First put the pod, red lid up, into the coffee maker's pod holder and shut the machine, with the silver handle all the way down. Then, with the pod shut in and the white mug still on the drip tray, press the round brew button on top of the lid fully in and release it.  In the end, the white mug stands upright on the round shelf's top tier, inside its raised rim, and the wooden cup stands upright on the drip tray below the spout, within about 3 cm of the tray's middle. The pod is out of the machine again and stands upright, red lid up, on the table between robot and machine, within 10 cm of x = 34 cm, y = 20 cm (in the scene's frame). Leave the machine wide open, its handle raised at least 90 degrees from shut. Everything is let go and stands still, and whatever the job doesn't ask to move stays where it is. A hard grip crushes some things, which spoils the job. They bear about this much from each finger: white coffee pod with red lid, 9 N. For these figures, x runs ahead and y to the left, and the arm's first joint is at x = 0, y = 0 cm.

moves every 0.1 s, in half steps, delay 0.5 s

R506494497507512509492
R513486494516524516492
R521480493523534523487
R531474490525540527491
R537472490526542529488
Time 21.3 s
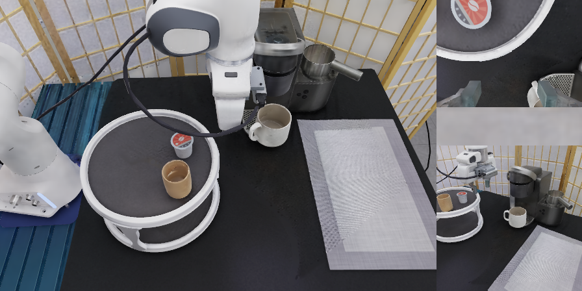C554 R504636367499600499503499400073e398529354

R539474491526542529491
R540476495528542529488
R540476497528542529491
R540476501528542531489
R543474503528542531492
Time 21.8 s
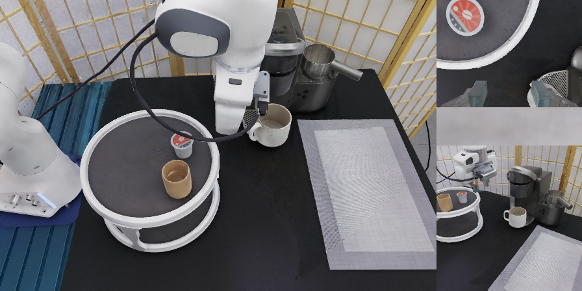C554 R504633366488599512485510402054e402529354

R545472509528542531490
R548472512528540529493
R550472516526540529491
R551474518526540529494
R553474522528540531492
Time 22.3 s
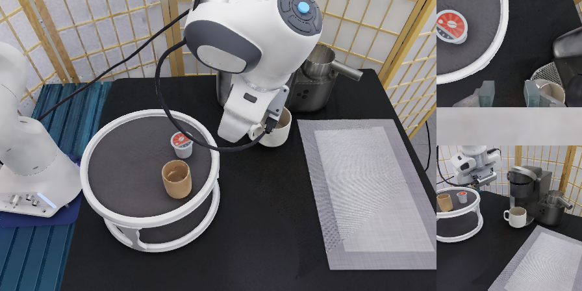C554 R509630365477592533458521412035e412531353

R553474524528540531494
R555472526528540531492
R558472527528540531495
R558472529528540529494
R556472530528540529495
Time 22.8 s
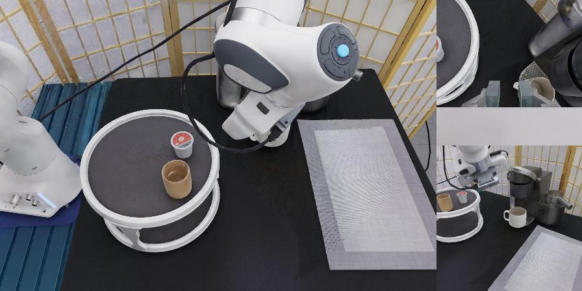C554 R516626369473580554433525430021e422534352

R556472530528540529495
R554470530528540531500
R548474533530538531500
R542478535530538531500
R531488541530538529500
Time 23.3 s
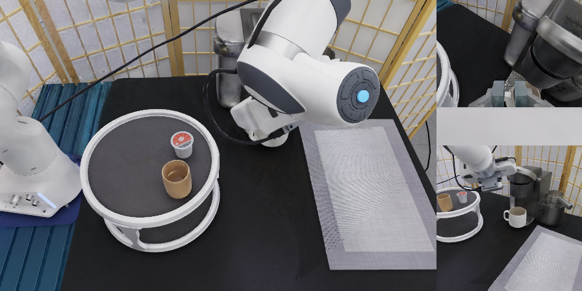C554 R525623375477564573414521454009e430538351

R522496546530538529500
R510504547523534525500
R503510546519528520500
R499502540508520513500
R498490536501514508500
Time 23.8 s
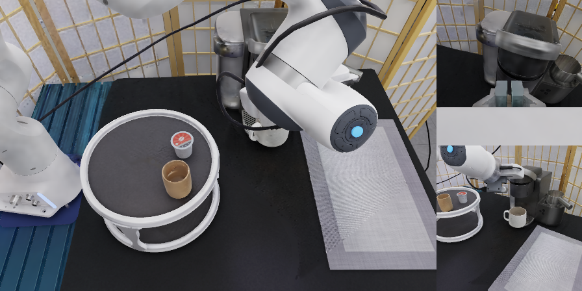C554 R533620382487547587403511480004e434541350

R500466532486510504500
R498446532478508501500
R494426533464506498500
R488416534451504498500
R487412542447502498500
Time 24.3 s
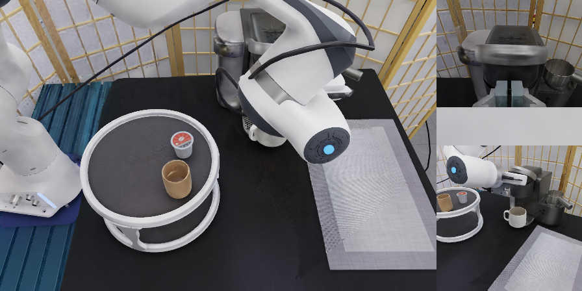C554 R534622389494537593400501494004e434541351

R488412552445502496500
R490416568453502498500
R491424580459502497500
R494442567473502497500
R494450571475502497500
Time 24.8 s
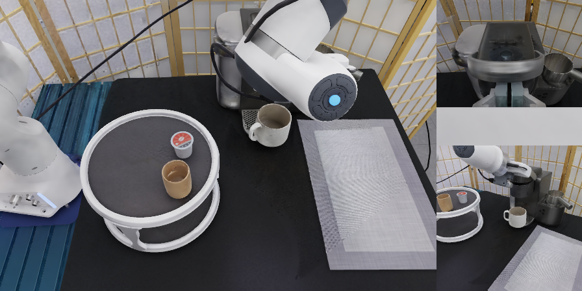C554 R535616394496556583400499496004e428537354

R497456573473502497500
R498460565477502497500
R496460571477502497500
R498466567479502496500
R497470561481502496500
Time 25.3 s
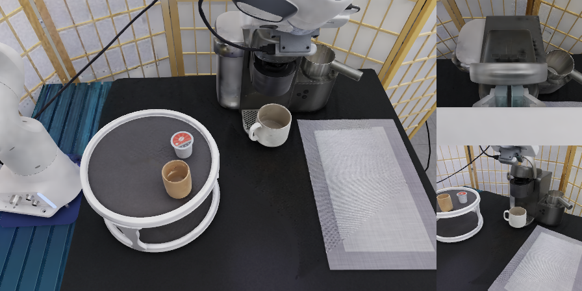C554 R534606406496575566400499496004e420534358

R499474557484502498500
R501478542490502497500
R505482538492502499500
R506486536492504499500
R506486536492504499500
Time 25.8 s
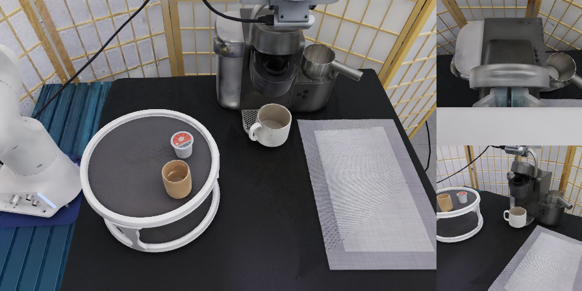C554 R533603417497584554400499496004e419534361

R507488539492502499500
R507488541492502499500
R507490541492502499500
R507490537494502499500
R508490531
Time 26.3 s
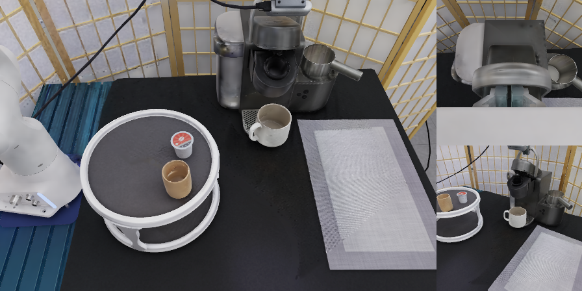C554 R532602421497587549400499497004e419534362

R507488525
R509488521
R508488519
R508488519
R508488517
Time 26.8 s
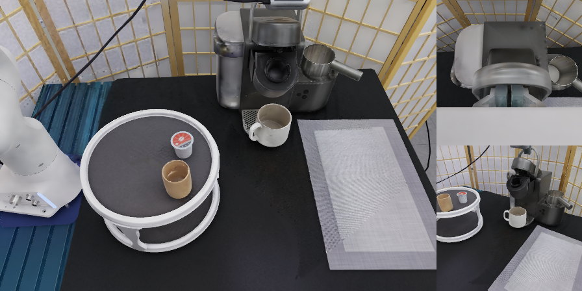C554 R532602425497589546400499496004e420534363

R506490513
R503494508
R501494508
R501494508
R501494508
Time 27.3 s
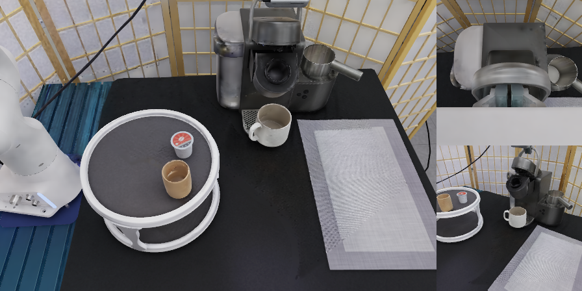C554 R532602426498589545400499497004e420534364

R500468470
R502442433
R497436406
R488440385
R478456380
R454484385496494500512
R435504391490494501512
R420520401486492500506
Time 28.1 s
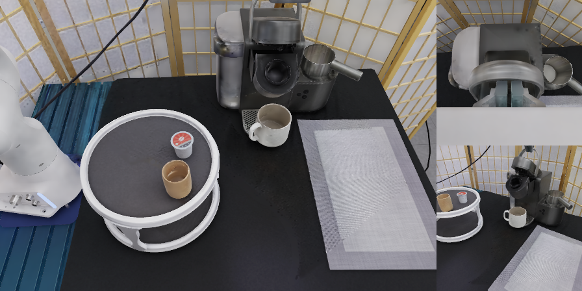C554 R534598424499590545400500498004e421535363

R402530405482492500516
R392534406480492500516
R388536405480494500508
R408530422486494500500
R410530422486496498516
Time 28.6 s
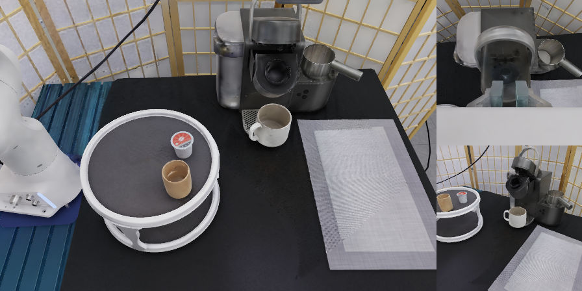C554 R533592407500591541400500500015e415532359

R410534418484496498516
R403540411481496496508
R417532425486498498500
R413532426486498498515
R408534422484498498515
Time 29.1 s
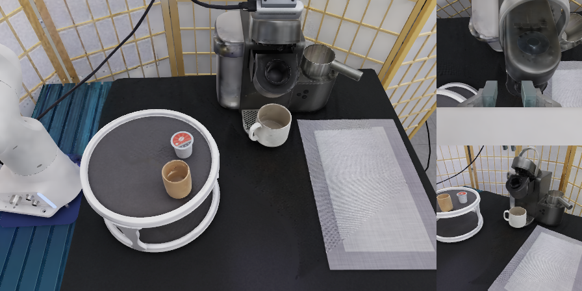C554 R521596397498595530400499497039e405530356

R401540417481498496507
R415534432488498497500
R411538432488498497510
R409542428486498498510
R404550423484498498505
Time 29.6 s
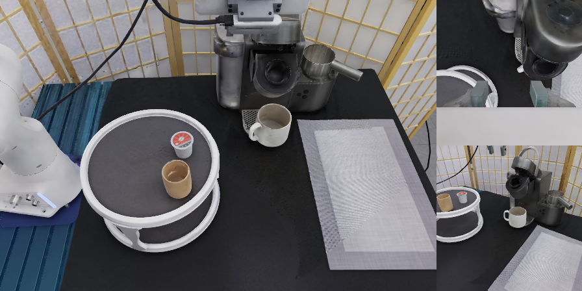C554 R512600388498598520400499496057e396529354

R418542437490500497500
R416546438492500497500
R414552436492500497500
R409558430490498497500
R420550441494498497500
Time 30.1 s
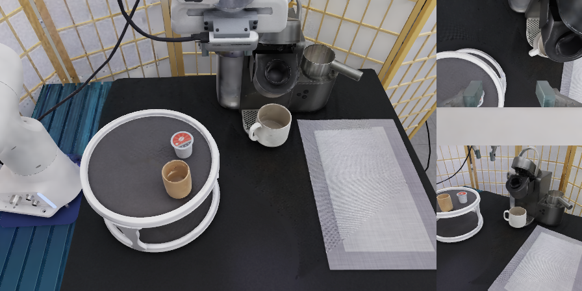C554 R501606377498600510400499494070e385529352

R423546447494498497500
R430542450496496497500
R434540452496496498500
R438536455
R443532461
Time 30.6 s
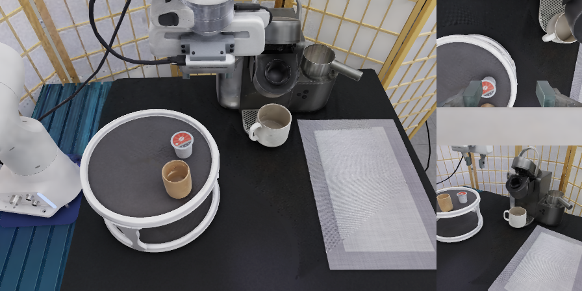C554 R492613369498600504400499496070e377530351

R447528464498494498500
R449526464498494496500
R452526466500494496500
R452526466500494498500
R452526466500494498500
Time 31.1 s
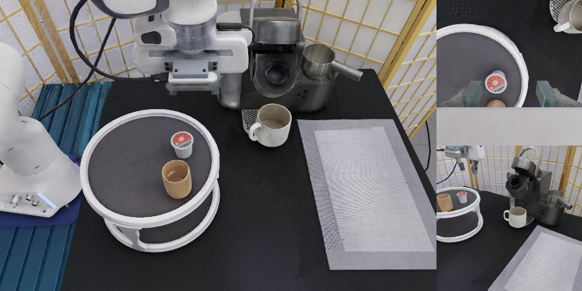C554 R486618365499600501400499497070e372531350

R456522469500494498500
R458518473500494498500
R463514474500494498500
R463512476500494498500
R465512476500494498500
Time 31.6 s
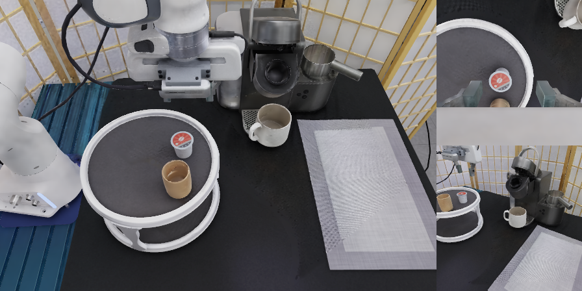C554 R484620363499600500400499497070e369531350

R465514476502494498500
R467512480
R472510485
R481504494
R492500499
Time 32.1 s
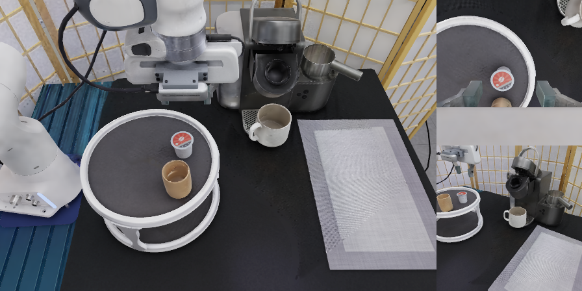C554 R483621362499600499400499496070e368532350

hold
R504500502
R506502501
R506502503
R506502503
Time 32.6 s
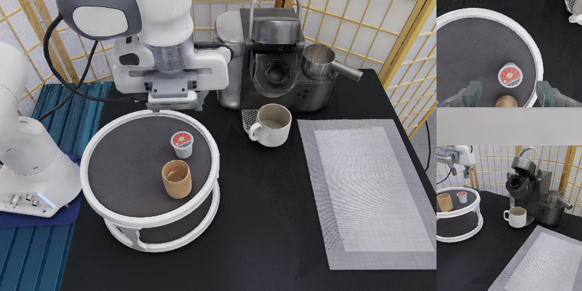C554 R478622359501600500400501494070e363533351

R506502503
R506502503
R506502503
R506502503
R506502503
R506502503
R506500503
R504500503
R502498504
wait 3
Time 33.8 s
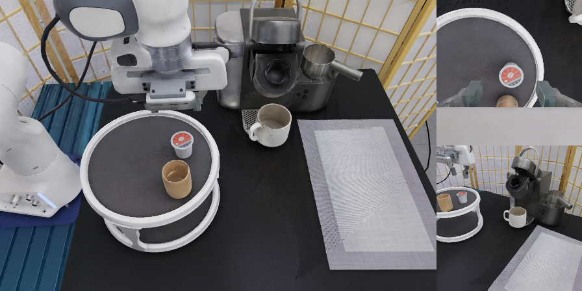C554 R478622359501600500400501494070e362534350

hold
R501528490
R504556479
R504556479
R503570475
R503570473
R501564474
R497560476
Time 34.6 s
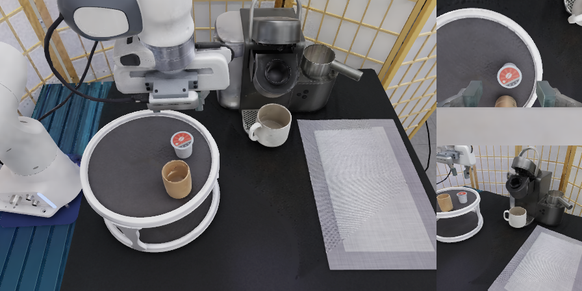C554 R480624358501600501400501494070e365533350

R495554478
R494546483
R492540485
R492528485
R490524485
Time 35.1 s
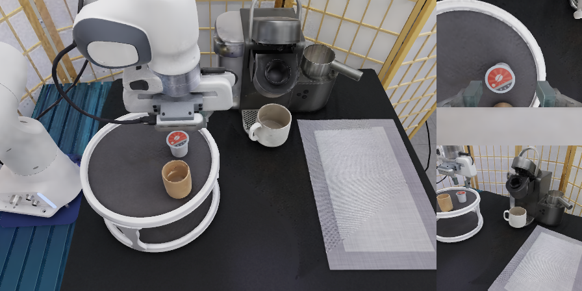C554 R481635356500600502400500495070e372531350

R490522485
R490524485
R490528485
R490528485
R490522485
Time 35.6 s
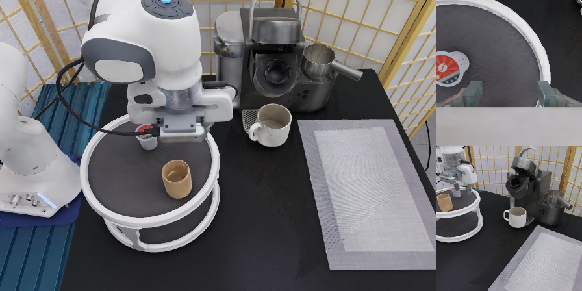C554 R481641356499600502400499495070e376530351

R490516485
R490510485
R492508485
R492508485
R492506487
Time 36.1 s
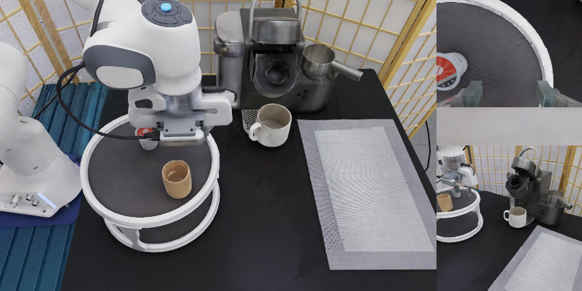C554 R481644356499600502400499495070e378530351

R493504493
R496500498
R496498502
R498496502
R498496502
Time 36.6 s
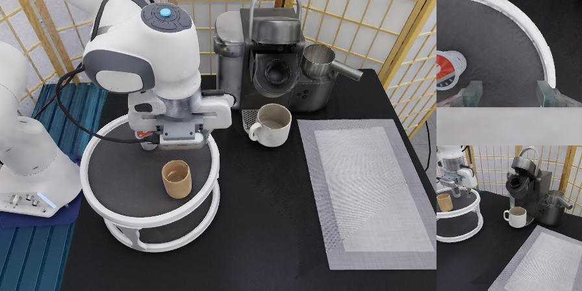C554 R480645354500600501400500495070e378530351

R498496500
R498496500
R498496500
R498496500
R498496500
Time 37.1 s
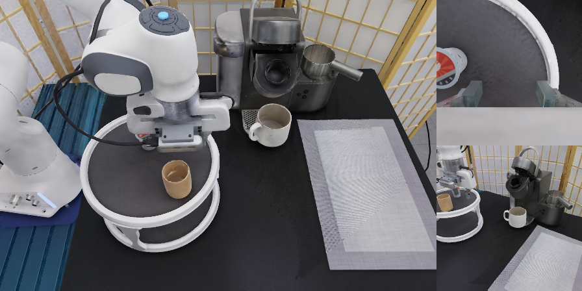C554 R480646354500600500400500494070e378530351

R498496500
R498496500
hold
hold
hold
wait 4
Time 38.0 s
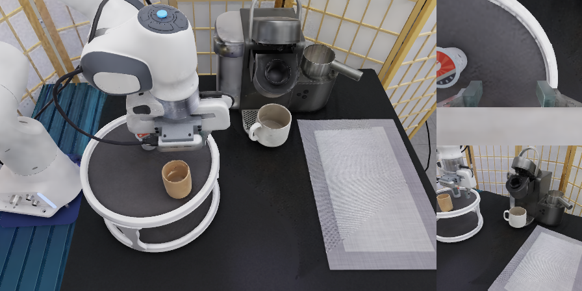C554 R480645354501600500400501494070e378530351

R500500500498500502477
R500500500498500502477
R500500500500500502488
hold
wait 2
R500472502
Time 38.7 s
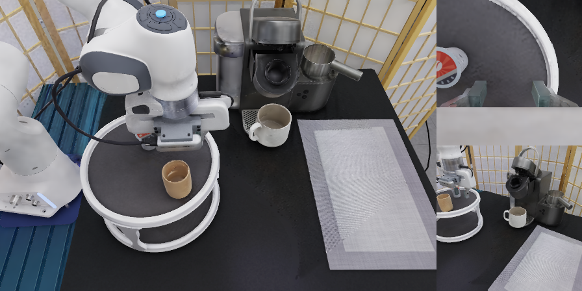C554 R480645354501600500400501494049e377530351

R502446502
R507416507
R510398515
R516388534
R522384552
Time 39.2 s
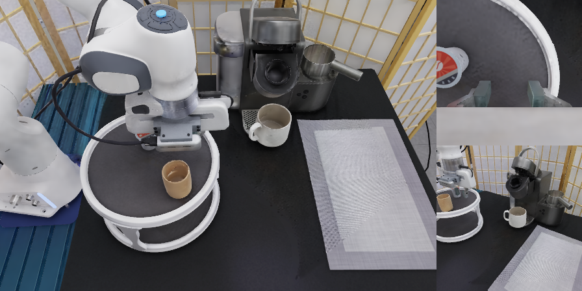C554 R479645354500600500400500494048e376530351

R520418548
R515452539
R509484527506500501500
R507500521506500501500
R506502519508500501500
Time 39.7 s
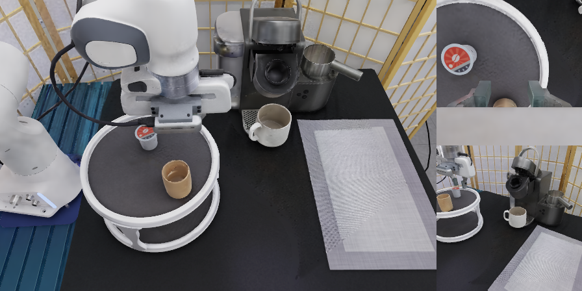C554 R481629356499600498400499494048e369531351

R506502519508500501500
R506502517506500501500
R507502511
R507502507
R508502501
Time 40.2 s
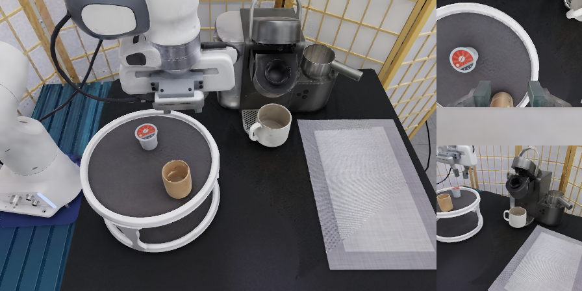C554 R482623358500600497400500494048e366532352

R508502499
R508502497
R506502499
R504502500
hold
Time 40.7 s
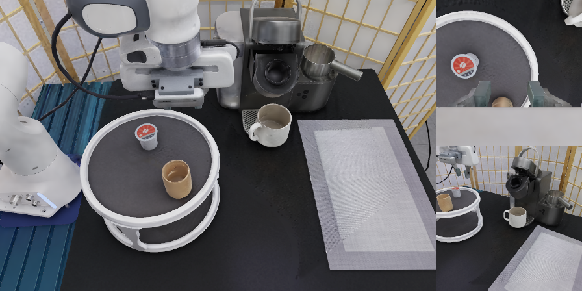C554 R481623361500600500400500494048e367532352

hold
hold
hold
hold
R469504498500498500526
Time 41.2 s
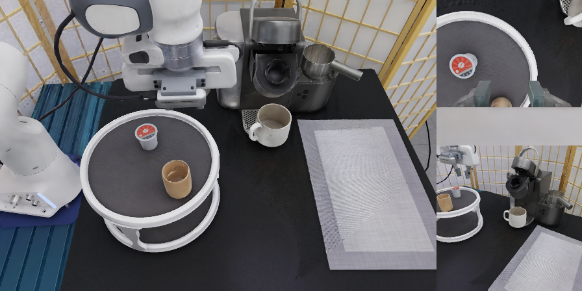C554 R482623360500600500400500494048e368532351

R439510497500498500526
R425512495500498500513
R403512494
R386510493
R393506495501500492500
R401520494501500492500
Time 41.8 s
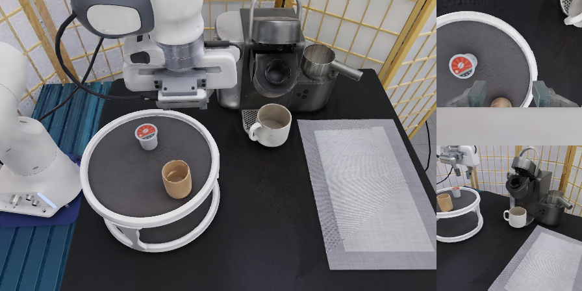C554 R482623360499600500400499494066e367532351

R411536495501500490500
R433558496499500492500
R455568497499500492500
R475562497499500492500
R484556498499500494500
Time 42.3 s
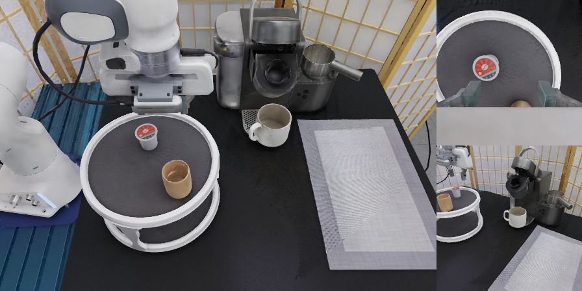C554 R468626360497600500400497494072e357536351

R490546499
R494542499
R496538498
R496536498
R496534498
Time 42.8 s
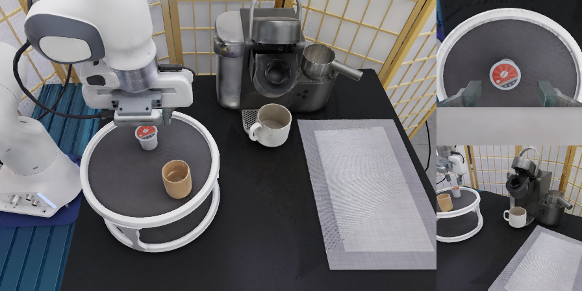C554 R461636359498600500400498494072e349540350

R496534498
R496534498
R494532499
R494524499
R496518498
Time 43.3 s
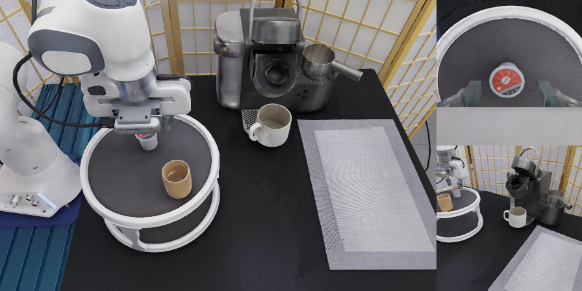C554 R460641359499600501400499494072e350539350

R496514498
R496512498
R496512498
R496512498
R498508496
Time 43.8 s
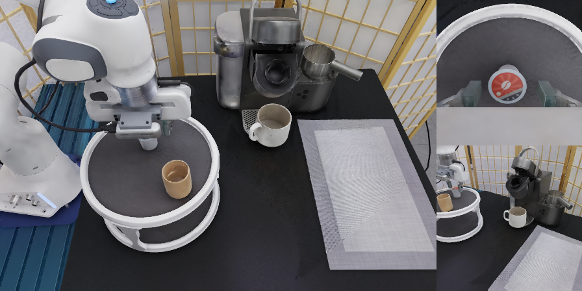C554 R460644359498600501400498495072e352538350

R500504496
R499500494
R501498494
R502498496
hold
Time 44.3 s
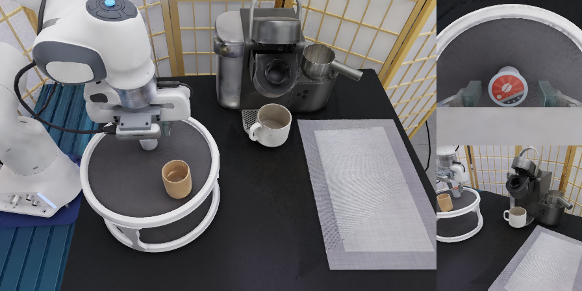C554 R459645360499600500400499494072e353538350

hold
hold
hold
R500498500500500498475
R500498500500500498475
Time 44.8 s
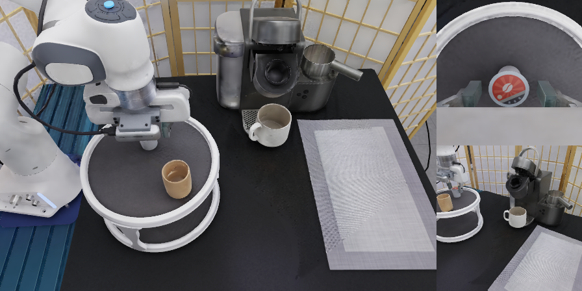C554 R459646359499600500400499494072e352538351

R500498500500500500487
hold
hold
hold
R500470500
R502442500
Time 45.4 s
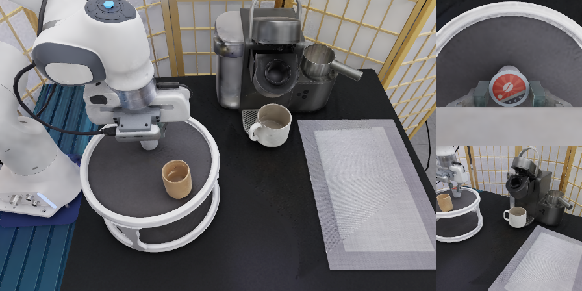C554 R460646359500600500400500494049e352539351

R511414507
R516394516
R528382535
R538380550
R529412543
R516448530
R504480518
R497496510500504504500
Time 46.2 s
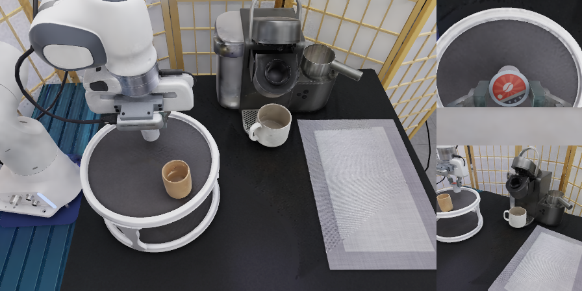C554 R463634361500600500400500494049e350540351

R495498509501504506500
R495498509501504506500
R497498508
R501498506
R504498502
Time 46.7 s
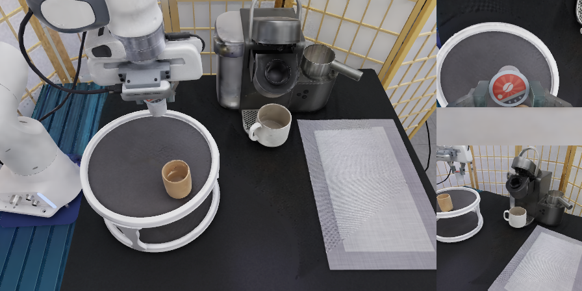C554 R467623365502600500400502492049e349540352

R504498498
R504500498
R504500498
hold
hold
